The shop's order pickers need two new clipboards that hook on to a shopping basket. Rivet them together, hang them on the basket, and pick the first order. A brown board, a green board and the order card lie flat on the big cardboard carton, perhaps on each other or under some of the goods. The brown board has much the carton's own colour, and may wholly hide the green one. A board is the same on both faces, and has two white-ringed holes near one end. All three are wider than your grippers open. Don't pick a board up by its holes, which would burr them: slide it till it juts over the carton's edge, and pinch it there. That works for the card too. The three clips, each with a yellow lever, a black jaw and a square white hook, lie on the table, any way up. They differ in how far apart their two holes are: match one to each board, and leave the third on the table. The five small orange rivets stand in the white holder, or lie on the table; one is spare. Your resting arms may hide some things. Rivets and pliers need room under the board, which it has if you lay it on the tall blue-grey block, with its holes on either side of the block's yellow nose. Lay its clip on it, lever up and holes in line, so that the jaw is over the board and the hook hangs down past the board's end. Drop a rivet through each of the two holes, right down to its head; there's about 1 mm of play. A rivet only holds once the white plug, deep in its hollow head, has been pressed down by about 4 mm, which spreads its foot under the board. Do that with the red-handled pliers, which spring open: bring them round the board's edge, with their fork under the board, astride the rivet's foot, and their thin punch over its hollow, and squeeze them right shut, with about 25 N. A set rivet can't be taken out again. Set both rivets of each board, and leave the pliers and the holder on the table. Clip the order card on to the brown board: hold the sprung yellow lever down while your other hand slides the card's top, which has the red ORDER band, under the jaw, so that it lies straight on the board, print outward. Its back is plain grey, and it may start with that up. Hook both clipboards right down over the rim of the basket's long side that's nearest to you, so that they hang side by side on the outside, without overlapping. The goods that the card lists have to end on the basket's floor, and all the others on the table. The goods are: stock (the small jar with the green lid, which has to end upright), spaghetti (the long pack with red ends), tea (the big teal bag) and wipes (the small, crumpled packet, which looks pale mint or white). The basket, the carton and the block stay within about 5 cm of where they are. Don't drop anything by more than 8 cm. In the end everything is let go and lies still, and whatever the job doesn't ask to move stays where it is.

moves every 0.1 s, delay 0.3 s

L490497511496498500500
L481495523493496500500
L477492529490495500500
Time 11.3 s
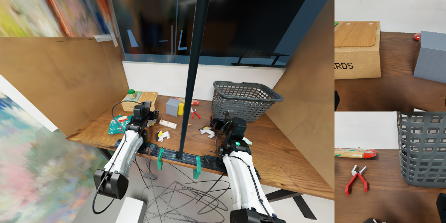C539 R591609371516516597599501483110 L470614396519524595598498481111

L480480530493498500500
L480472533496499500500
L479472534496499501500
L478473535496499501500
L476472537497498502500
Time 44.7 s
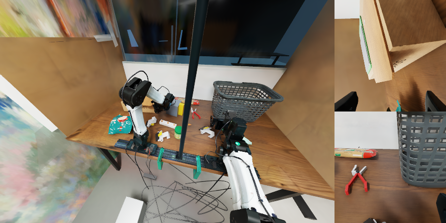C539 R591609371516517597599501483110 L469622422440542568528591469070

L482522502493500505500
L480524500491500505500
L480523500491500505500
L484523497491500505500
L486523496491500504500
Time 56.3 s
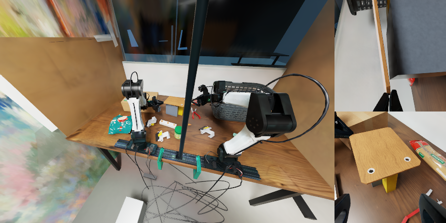C539 R553598408442547567575499566072 L492621435590514541487599495004

hold
L497501502
L494502503
L493502505
L495501505
L497502505
L497502506
L497502507
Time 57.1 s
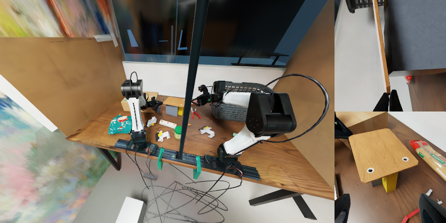C539 R553598408442547567575499566072 L490623435589515542487599492004

L497502507
L498501506
L498500506
L499500506
L498500506
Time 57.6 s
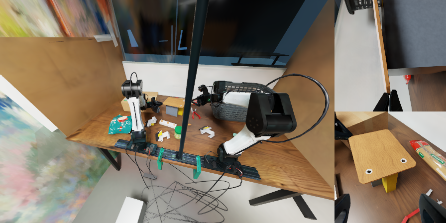C539 R553598408442547567575499566072 L490624435590515541486599494004

L498500506
L499500506
L499500505
L499500504
L499500504
L499499503
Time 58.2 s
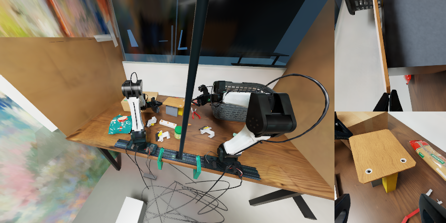C539 R553598408442547567575499566072 L489624435590514540487599494004

L499499502
L500499502
hold
L499500501499499500516
L500500501499499499516
R507510490494502495500 L500499500499500499512
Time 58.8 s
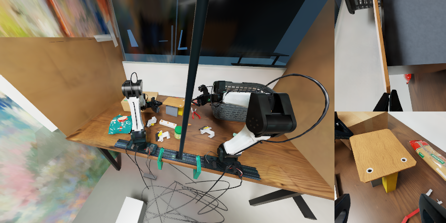C539 R553598408442547567575499566072 L489624436590514541487599494004

R515520481488503491500
R514516483490502491500
R518511483493502489500 L494500493495499498500
R522511480492503488500 L487499487488498495500
R519510483494503489500 L487498486489499495500
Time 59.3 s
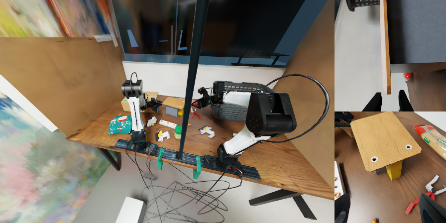C539 R555604404445557561576504565072 L489624437590514541488599492019

R521511483493503488500 L489481482488499493500
R523516478490503487500 L492467478486500490500
R520512483493502489500 L495467480490501491500
R521513482493502488500 L497472481489498491540
R523517477489503487500 L498480481485495491540
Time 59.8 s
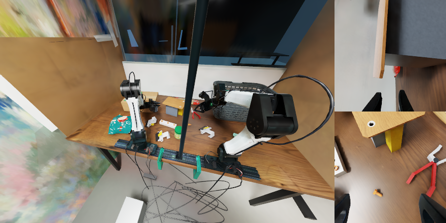C539 R561612396455573551578505562072 L484625435588518544493597475019

R520514481491503489500 L498485482486495492529
R522515481491503488500 L497487485486492493511
R523520476488503487500 L496490486483489493506
R520518479490502489500 L497492487485490494500
R522521477488503489500 L495491489485489495500
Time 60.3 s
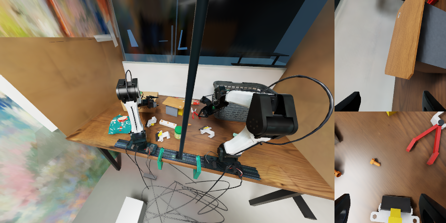C539 R567619387467586539580504559072 L481615431586517548503592462067

R524528471484503488500 L494492488483487494500
R520526474486503490500 L495494489487490495500
R521529471485503489500 L495492489486489495500
R523532465482503487500 L494494488483487494500
R520530467483503489500 L495493489488489495500
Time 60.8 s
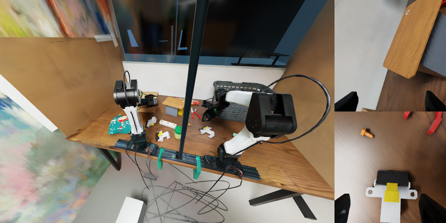C539 R574625381480594528583501556072 L479611428580521556515583446070

R521531465482503488500 L494492490488488495500
R523532462481504488500 L494496488483487494500
R520528465483503490500 L495496489487490495500
R514519474488502493500 L494490491488488496500
R508511482493501496500 L494489490486487495500
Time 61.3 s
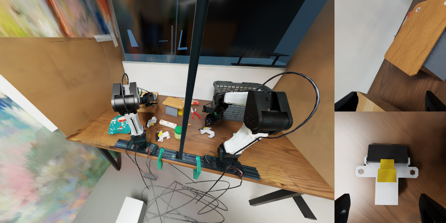C539 R581633373493599513584499554072 L477608425572528563529570435070

R505509484494501498500 L492482491485484495500
R504509483494501499500 L492476494486484495500
R503509483494501499500 L492475495486483495500
R502509484494501499500 L492476495486483495500
R502506488495501499500 L493477494486483494500
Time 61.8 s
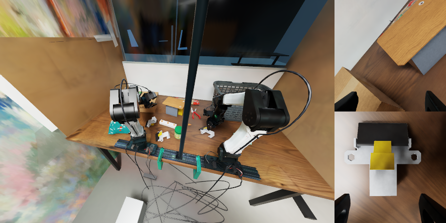C539 R584636370500600506585497553072 L474608420563541566545550426070

R501504493 L494477494486484494500
R501502496 L495477494486484494500
R500501498 L495476494486484495500
L496477494487485495500
L497478495490487496500
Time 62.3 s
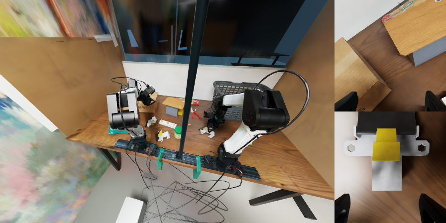C539 R585638366501600501585499552072 L470603416550555567566527429070

L498482495492489496500
L500487497495493497500
L501488497496494498500
L501488497494494497500
L501488496493494497500
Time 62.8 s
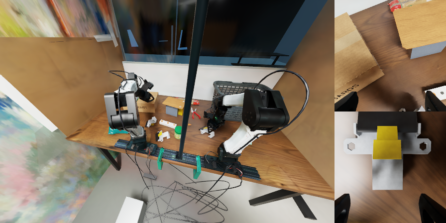C539 R585639366501600500585499552072 L467597413540566563579509440070

L501488497493494497500
L502490498497496498500
L504492500
L505494500
L506494500
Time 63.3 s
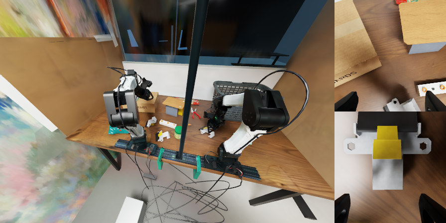C539 R585639366501600500585499552072 L465595411536572560585500448070

L506494500502503500500
L506494500502503500500
L505494500502503500500
L504496499
L503497499
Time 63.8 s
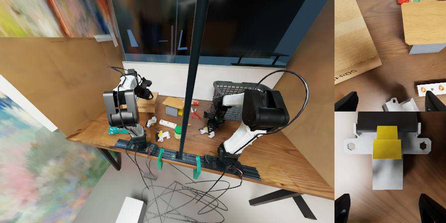C539 R585639366501600500585499552072 L465594412535572560587499450070

L502498499
L502498499
L502498499
L501498499
hold
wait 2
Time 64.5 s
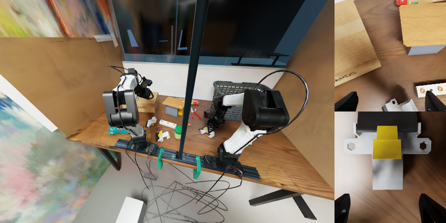C539 R585639366501600500585499552072 L466593412536572560586500449070

hold
R501509496499499501500
R501517494498499501500
R502522490496499501500
R502517491497499500500
R502514495
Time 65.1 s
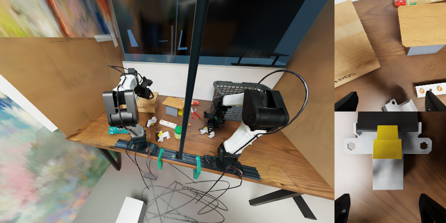C539 R585640365501600499585500552072 L467593412537571560585500448070

R502512498
R502513498
R501511497
R502510500
R502508503502499500500
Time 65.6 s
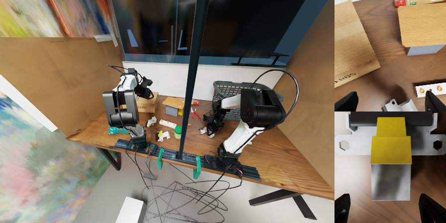C539 R585646364501600497586501552072 L467593412537571560585500448070

R502508505503499500500
R502507503
R502505500
R501504498
R502503498
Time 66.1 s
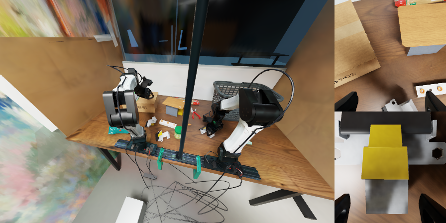C539 R585648365501600499585500552072 L467593412537571560585500448070

R502503498
R502503498
R501502498
hold
hold
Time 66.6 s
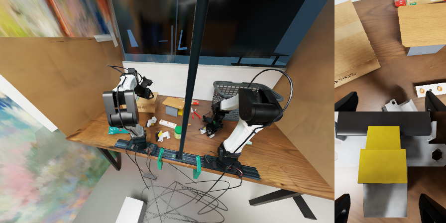C539 R586649365501600499585500552072 L467593412537571560585500448070

hold
hold
R500500501501500500460
R500500501501500500460
R500499500500500500460
